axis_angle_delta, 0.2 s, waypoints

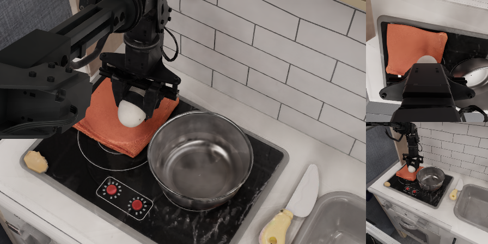R 361 109 46, -20 -3 -98, 20 -98 -1, 29. Camera 43 -174 616, 47 32 -82, 56 -83 0

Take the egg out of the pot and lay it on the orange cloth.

position: 0.0 0.3 -1.9; rotation: -0.15 -0.14 0.98 2.6; gripper: 0.0
